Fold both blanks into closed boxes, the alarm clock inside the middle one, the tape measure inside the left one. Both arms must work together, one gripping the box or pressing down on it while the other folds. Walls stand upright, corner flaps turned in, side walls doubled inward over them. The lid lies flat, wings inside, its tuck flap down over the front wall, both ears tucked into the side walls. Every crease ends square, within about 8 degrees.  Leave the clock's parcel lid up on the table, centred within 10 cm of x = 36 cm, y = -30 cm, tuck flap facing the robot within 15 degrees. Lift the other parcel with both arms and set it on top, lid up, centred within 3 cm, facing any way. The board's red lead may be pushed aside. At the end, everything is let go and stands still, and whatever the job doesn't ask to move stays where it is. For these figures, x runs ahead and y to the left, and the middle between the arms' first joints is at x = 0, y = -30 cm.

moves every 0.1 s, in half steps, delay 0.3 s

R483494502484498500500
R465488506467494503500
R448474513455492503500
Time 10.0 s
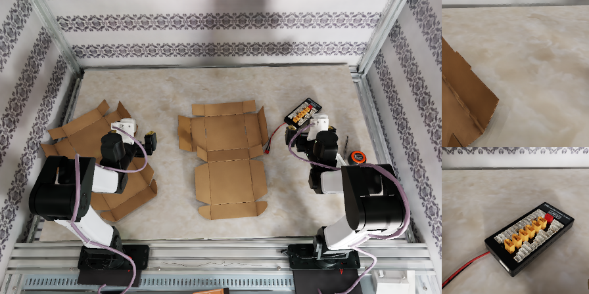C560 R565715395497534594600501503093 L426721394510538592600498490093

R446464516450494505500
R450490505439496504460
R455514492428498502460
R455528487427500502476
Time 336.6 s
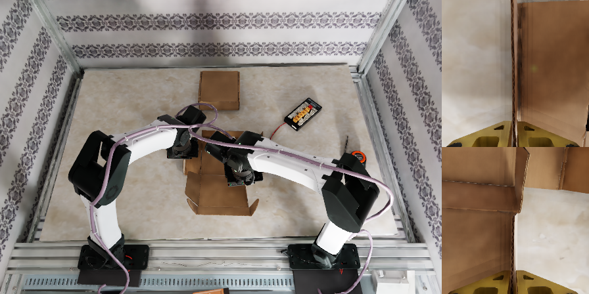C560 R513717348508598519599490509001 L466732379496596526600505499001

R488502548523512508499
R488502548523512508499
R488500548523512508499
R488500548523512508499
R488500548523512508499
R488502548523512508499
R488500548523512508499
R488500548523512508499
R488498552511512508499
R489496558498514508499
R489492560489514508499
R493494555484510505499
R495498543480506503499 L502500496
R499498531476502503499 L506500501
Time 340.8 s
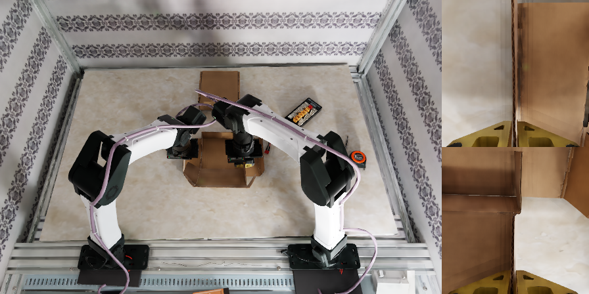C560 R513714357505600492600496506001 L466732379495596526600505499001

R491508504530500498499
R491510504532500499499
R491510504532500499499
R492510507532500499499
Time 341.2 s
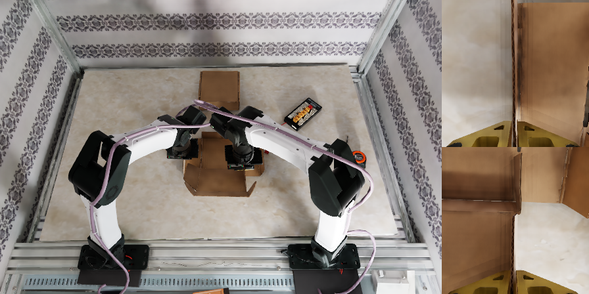C560 R513714356506600505600494506001 L466732379495596526600505499001

R492510507530500498499
R492510507522500498499
R492508507513500498499
R494506511508502498499
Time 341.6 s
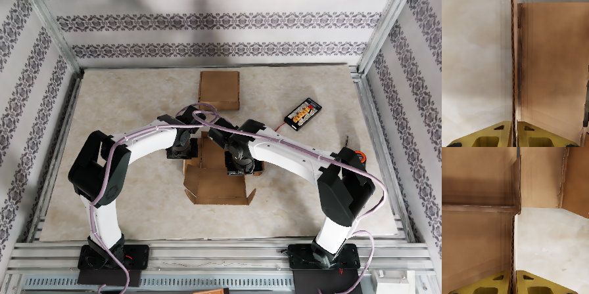C560 R513715354505598520600493505001 L466732379496596526600505499001

R493506512505502498499 L500500496
R494506511505502498499 L501502494
R494506511505502498499 L501500494
R497506510 L501500494
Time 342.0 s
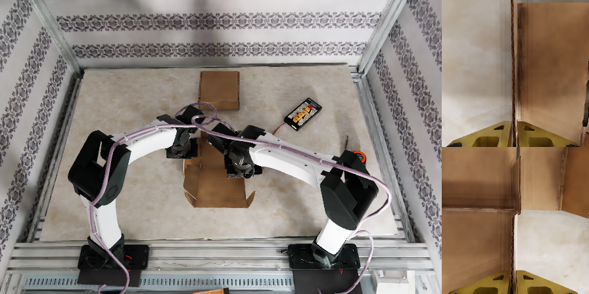C560 R512716355505597523600493505001 L466732379495596526600505500001

R497506510 L501500494
R497506510 L501500494
R497506510 L501500494
R497506510 L501500494
R497506510 L501500494
R498504499 L501502494
R497502489 L500502496
R498502492504500497529 L500500496
R498502495503502499529 L500500496
R496466482498500499519
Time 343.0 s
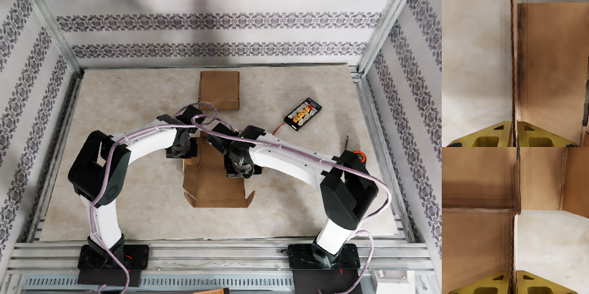C560 R512716355505597525600493505001 L465732379495596527600506500001

R498432461492498498500 L497498514505488496500
R500408441488502505520 L497496519507484495500
R508398422485508510520 L498496517507486495500
R528414397481516519511 L500498516506486497500
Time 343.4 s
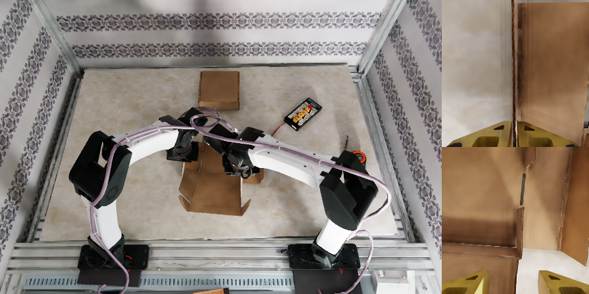C560 R510713358505595532600495501029 L466732376494597523599508491001

R541428381477524526500 L500496516506488497500
R543434373472528531500 L499498515506492497500
R545446370471526530500 L499498515505494498500
R541452372467524528500 L501498512
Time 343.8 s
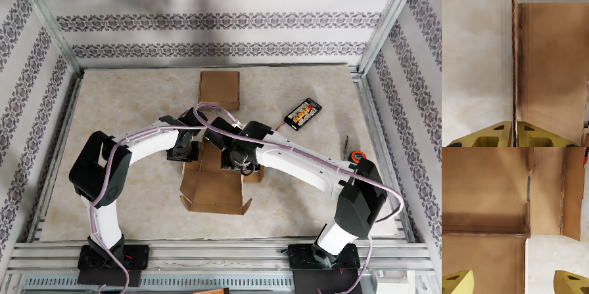C560 R509700355498594535600504495049 L466732376494597523600507494001

R543458373468522526500 L502498508
R543456378469520524500 L502498508
R545458379469520524500 L502498505
R540480404472510510500 L502498505
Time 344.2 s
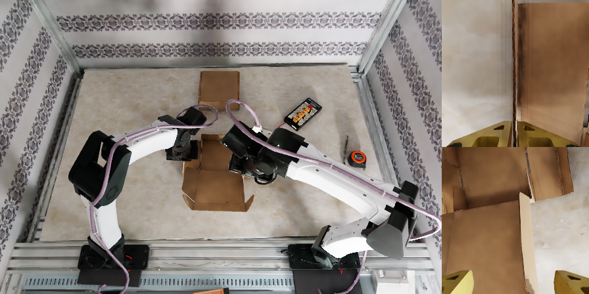C560 R513688344484592536595524480050 L466732377495597523600506498001

R532502427473500499500 L502498505
R525514445475494491500 L503498504
R520514450475492491500
R517514450477490492500
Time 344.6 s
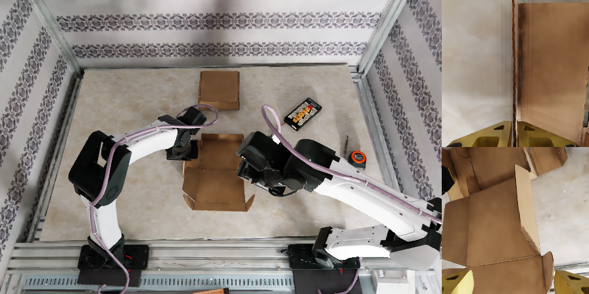C560 R517680334475590536588537468050 L466732377494597524600506498001

R517514452477490492500
R517512452477490492500
R517512452477490492500
R515510456480490494500
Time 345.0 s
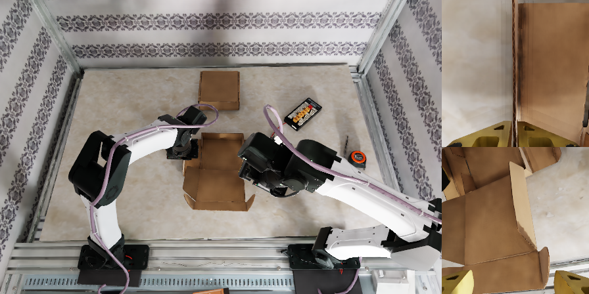C560 R518681334476590535588536468050 L466732378494597525600506498001

R512506465485492494500
R509502475490494497500
R508500486495498497500
R504496493
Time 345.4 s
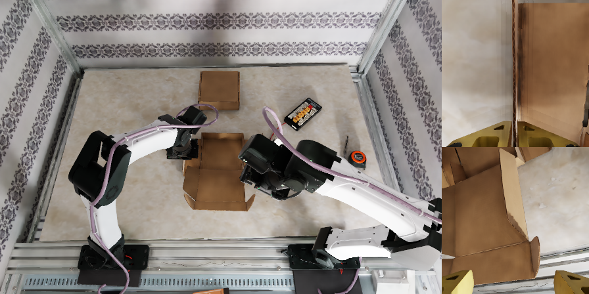C560 R519682330477593528589532468050 L466732378494597525600506498001

R501496498
R499496502
R498498504
R498498504
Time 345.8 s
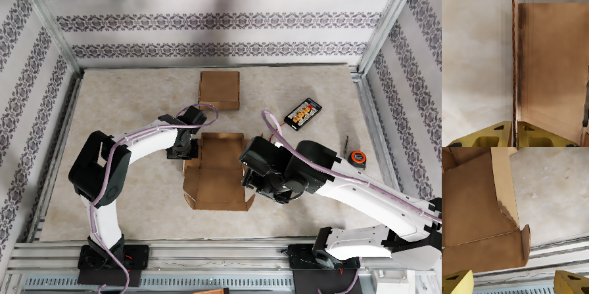C560 R520682328478594525590529468050 L466732378494597525600506498001

R498498504
R498498504
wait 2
R500530500502492492500
R498560499504484484500
R501564498503482481500
R496572503506480480500
R489572508508478481500
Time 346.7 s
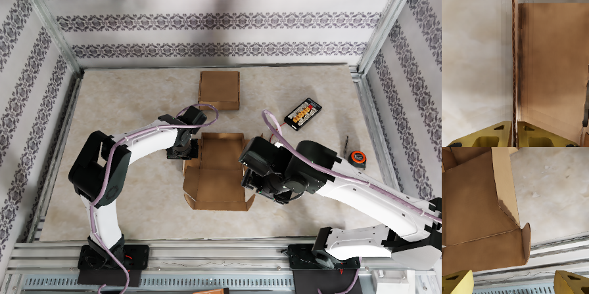C560 R520685327479595524591528469050 L466732378494597525600506498001

R488564510508482484500
R488562510508484486500
R487556511508484489500
R491558509508484486500
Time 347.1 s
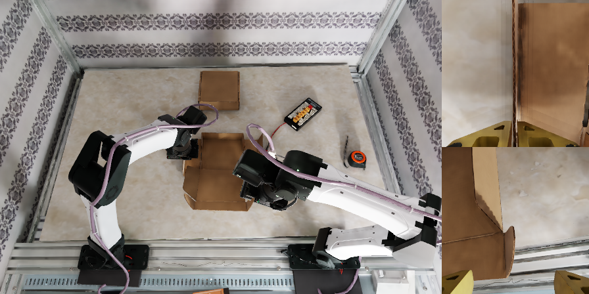C560 R520694325486596522595519477050 L466732378494597525600506498001

R495546509507488488500
R494528511506494494500
R497514510504498497500
R500512509
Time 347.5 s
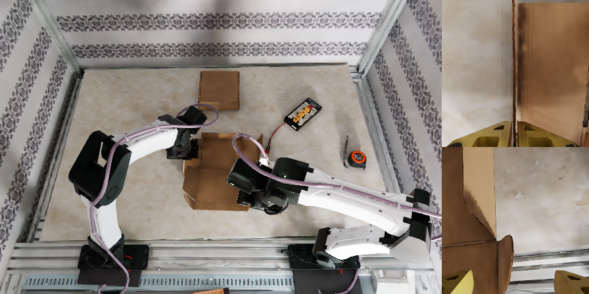C560 R518700325488597523597516482050 L466732378494597525600506498001

R502512508
R495510509503492490500
R489508508503486486500
R489506508504486484500
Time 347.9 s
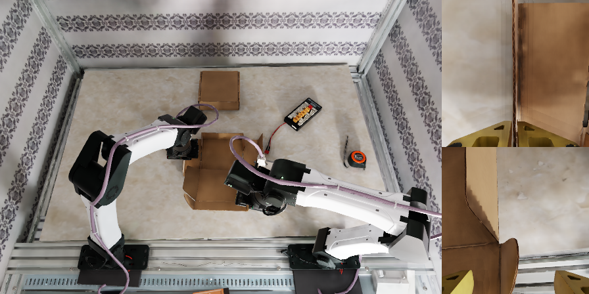C560 R518700325488596524597517483050 L466732378494597525600506498001

R490504506505482482500
R495506504504480480500
R496510503503478474484
R498512504503476470484
R505510503503482477491
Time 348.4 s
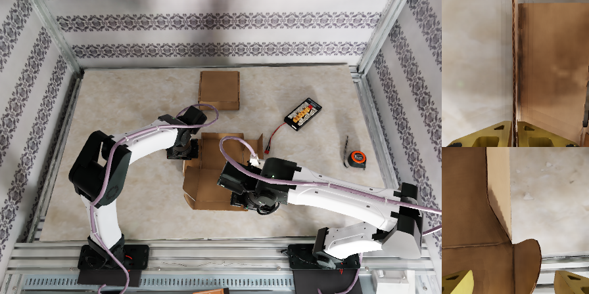C560 R514700326490597524599513489050 L466732378494597525600506498001

R512510504504488484500
R516508504502494488500
R516508504501494489500
R516508504501496489500
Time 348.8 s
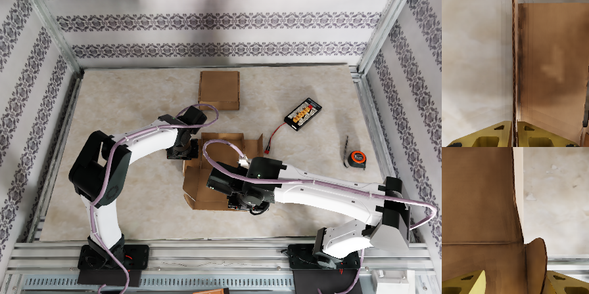C560 R511701325495597524600506496034 L466732378494597525600506498001

R516508504501496489500
R514508503501496489466
R512508502502498492466
R508508502501500494488
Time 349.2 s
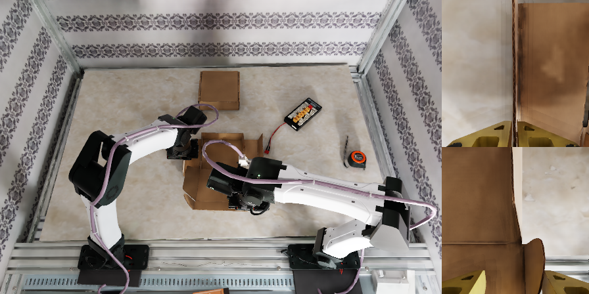C560 R512701325495597524600505497034 L466732378494597525600506498001

R502506501
R500506500
R500506500
R502506501
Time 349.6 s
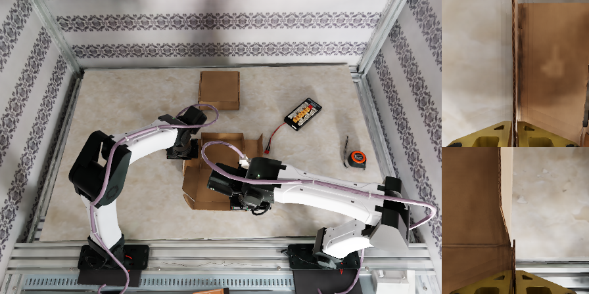C560 R513701326498597525600502499000 L466732378494597525600507498001

R503504499
R503504499
hold
hold
hold
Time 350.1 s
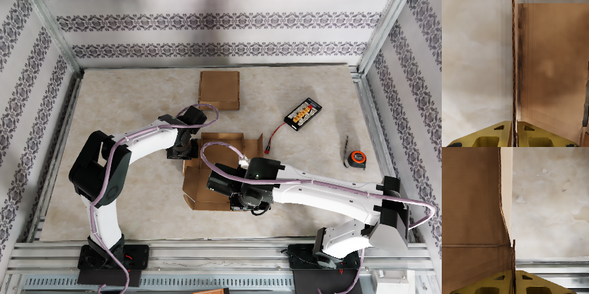C560 R514702326499597525600501499000 L466732378494597525600507498001

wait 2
R500498500500500500530
R500498500499500502530
R500498500499500502519
hold
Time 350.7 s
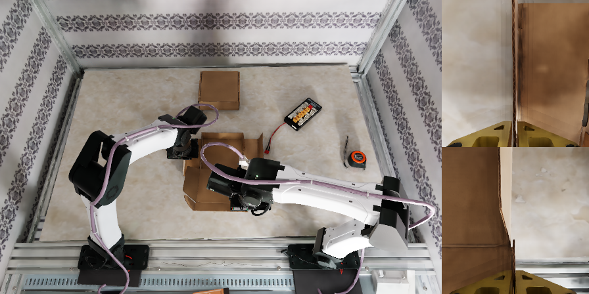C560 R514702326499597525600501499005 L466732378494597525600506498001

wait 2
R499460488
R501424478
R516420504496500503520
R538438531495502502520
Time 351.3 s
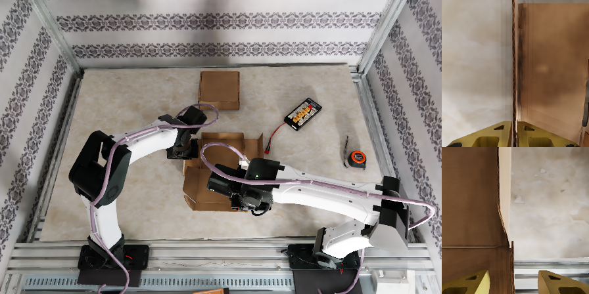C560 R514702326500597525600500499029 L466732378494597525600506498001

R547474532494502494511
R547494534491498495500
R540506540489492499500
R544518553488492501500
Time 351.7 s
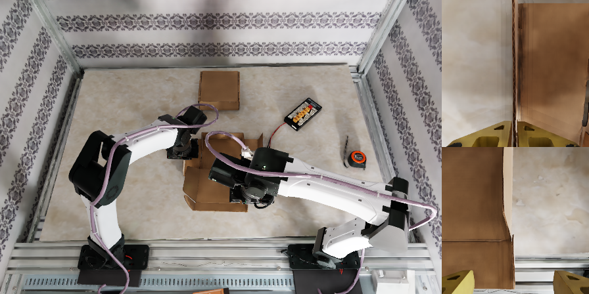C560 R518693330501597525600501495049 L466732378494597525600506498001

R534518543490490502500
R521518545493486505500
R516518554494486508500
R523522567492490507500
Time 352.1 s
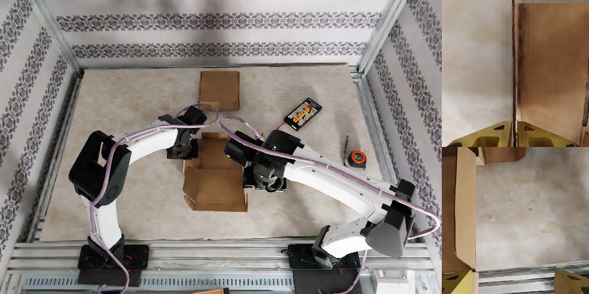C560 R526696338506598520600495493049 L466732378494597525600506498001

R514528576493488505500
R502534581494486506500
R493534585496486507500
R483532591500488509500
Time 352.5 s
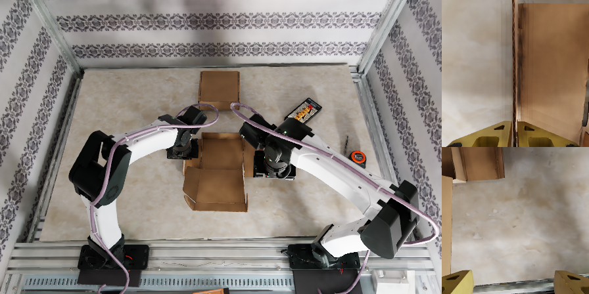C560 R532698345506598517600495494049 L466732378494597525600506498001

R474530595503488511500
R465528599507490513500
R461528602508492515500
R460528604507494513500
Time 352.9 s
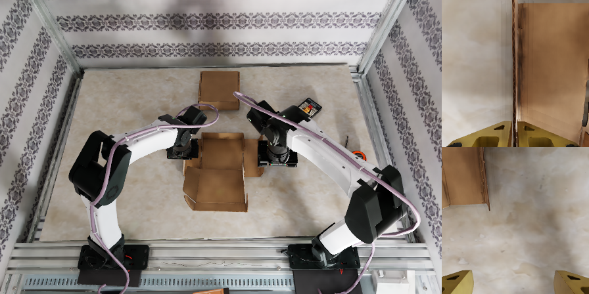C560 R535705356509599512600492497049 L466732378494597525600506498001

R461528599507494513500
R467518575507494513500
R470514564507496513500
R473510558505496512500
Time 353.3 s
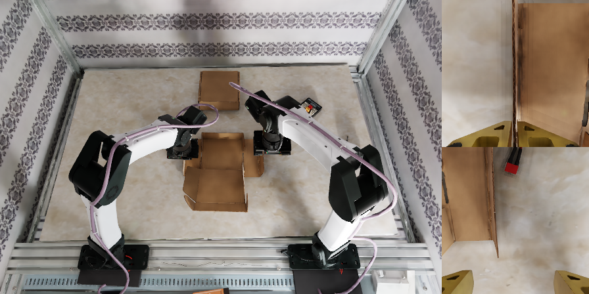C560 R533712371508599513600492499049 L466732378495597525600506498001

R474512561505498512500
R474512557503498511500
R477510547503498511500
R476506544504496509500
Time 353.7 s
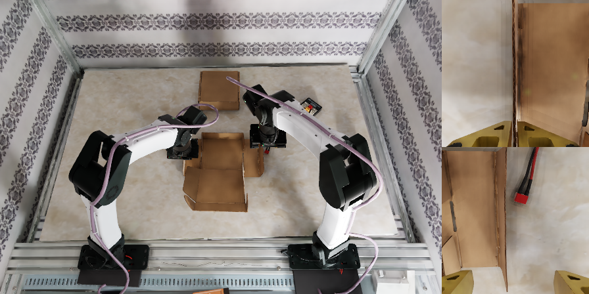C560 R531715377507599514600493499049 L466732378495597525600506498001

R479506539504498509500
R481506540504498509500
R480502528504498509500
R481498519504496509500
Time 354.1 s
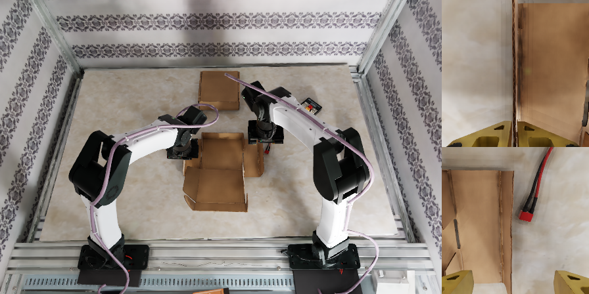C560 R530716381506599514600494500049 L466732378495597525600506498001

R481496515504496509500
R481496515502496508500
R481496515502498510500
R481496515502498510500
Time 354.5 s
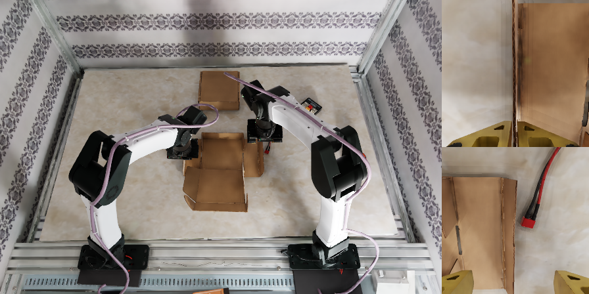C560 R530717382506599514600494500049 L466732378495597525600506498001

R481496515504498509500
R480496516504498509500
R484496514502498508500
R486498513502498505500
R492502507
R498506504
R500504500
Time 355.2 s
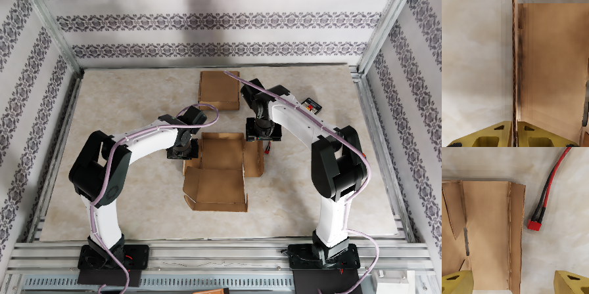C560 R528716383503599515600497500049 L466732378495597525600506498001

hold
hold
hold
R504530497488500501500
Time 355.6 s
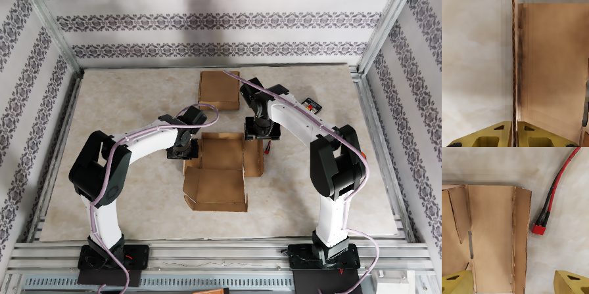C560 R527717384503599515600497501049 L466732378495597525600506498001

R505556496479502500500
R508574493472502501500
R509552491479502500500
R505536496486502501500
R502526501489500503500
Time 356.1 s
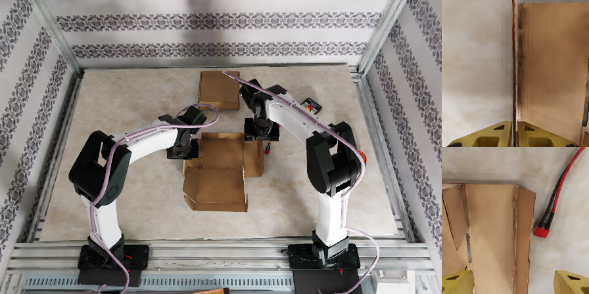C560 R527722384503599510600497501049 L466732378495597525600506498001

R501532503490500502500
R507536499488502501500
R506530497488502501500
R505518498493502501500
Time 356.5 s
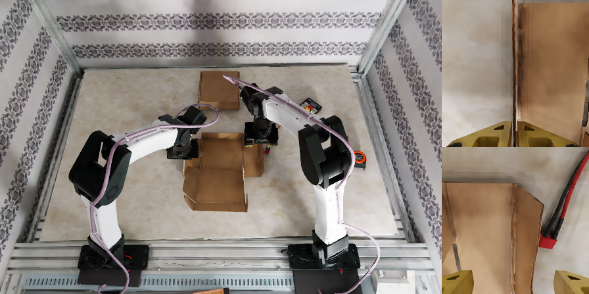C560 R528729385503600502600497501049 L466732378495597525600506498001

R504506502497500501500
R504496502502500501500
R504496502
R504496500
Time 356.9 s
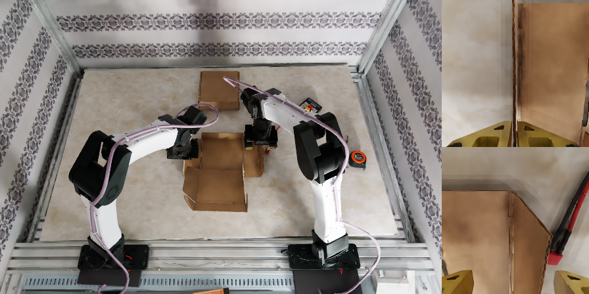C560 R528733385503600498600497501049 L466732378495597525600506498001

R501492498
R496488495
R498488495
R499490493
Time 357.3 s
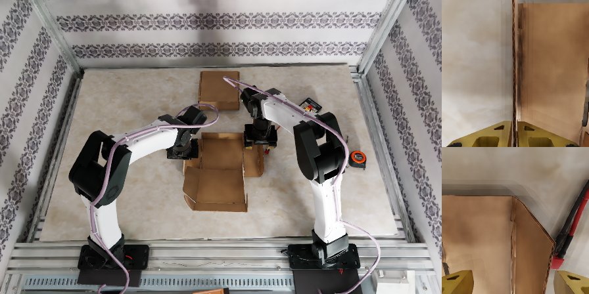C560 R528733385502600499600498501049 L466732378495597525600506498001

R504494488
R504494488
R504494488
R504494488
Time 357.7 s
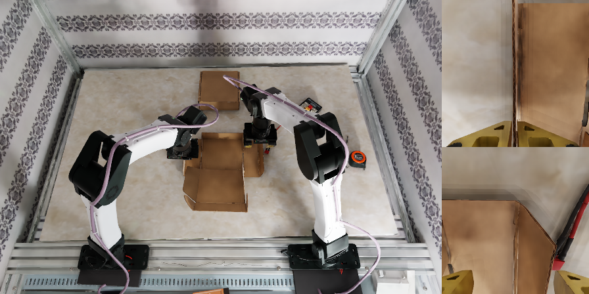C560 R527733386502600500600498501049 L466732378495597525600506498001

R504494488496502498460
R504494488496502498460
R505494491496502498470
R504494493498502499490
R502494496
R500494496
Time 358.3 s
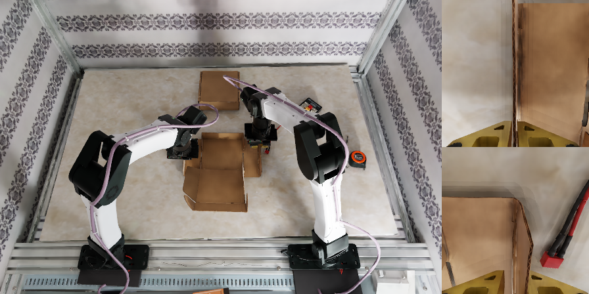C560 R528733386502600499600498500002 L466732378494597525600506498001

R502494496
R501494498
R503494499
R501496498
R501494498
R501496498
R501496498
R501496498
R501496498
R501496498
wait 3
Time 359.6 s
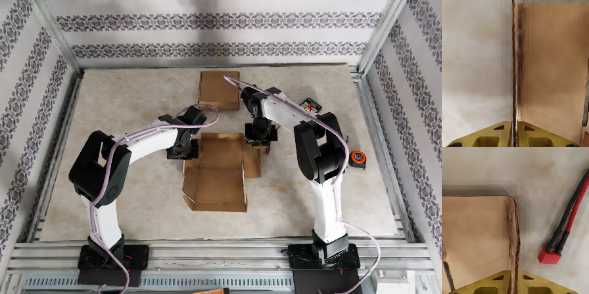C560 R528732385502600498600498499001 L466732378494597525600506498001

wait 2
L500494500500502516500
L500490500500504534500
L505484503501504544500
L506482501501502548500
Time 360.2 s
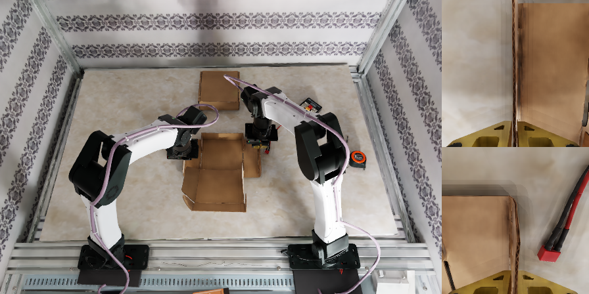C560 R528732385502600498600498499001 L466732378494597525600507498001

L505478496502502547500
R496502500 L505476496502500547500
R496502500 L506474494502500547500
R496502500 L507474495502500547500
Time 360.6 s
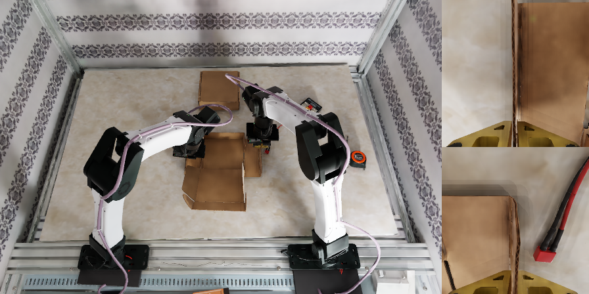C560 R529732385502600498600498498001 L468731379477594525597524497001

R496502500 L512472495503500545500
R496502500 L517468493501500544500
R496502500 L526466494501500519500
R496502500 L517476493501500507500
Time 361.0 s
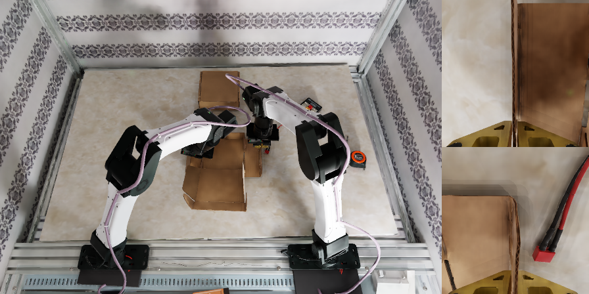C560 R529732385502600498600498498001 L471728379458587526589545497001

R496502500 L506486494
R496502500 L503490495
R496502500 L502490496
R496502500 L502490496
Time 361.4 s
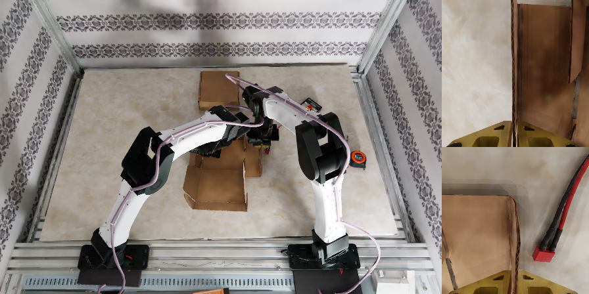C560 R529732385503600498600497498001 L475725379449582526585553497001

R496502500 L502490496
L501492498
L501494498
L500496500
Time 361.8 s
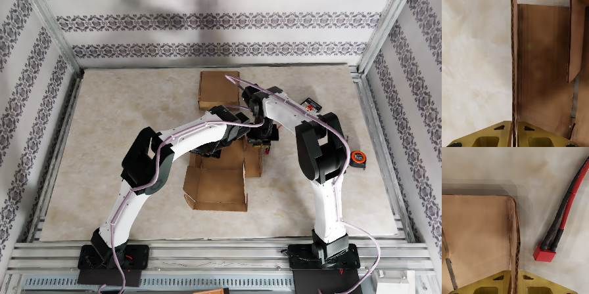C560 R529732385502600498600497499001 L475725378449582526585553497001

hold
hold
hold
L509494500500504487500
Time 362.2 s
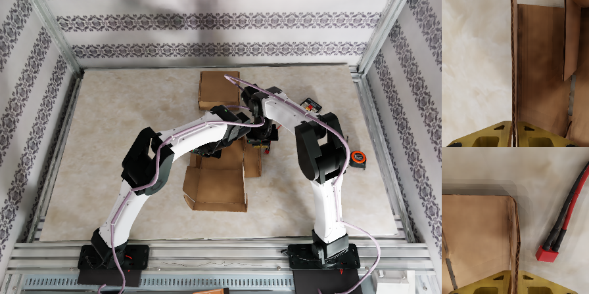C560 R528732385502600498600498499001 L475724378449582526585553498001

L519488499501506473500
L522486498499506463500
L525484500500506457500
L526484503499506454500
L524486506500508457500
L524488506500508457500
L526488507501508455500
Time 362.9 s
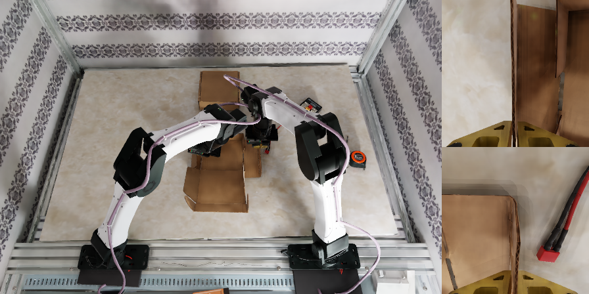C560 R528732385502600498600498500001 L476722377459588525591542499001

L527490505499508454500
L528490506500508453500
L531492505501508451500
R504500502 L531492505500508450500
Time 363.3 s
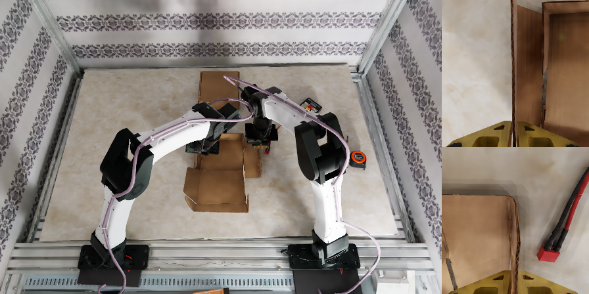C560 R528732385502600498600498501001 L478721377476594525597525499001

R504500502 L527492505500508462500
R504500502 L524492506501508473500
R504500502 L520494504501508480500
R504500502 L516494504502508483500
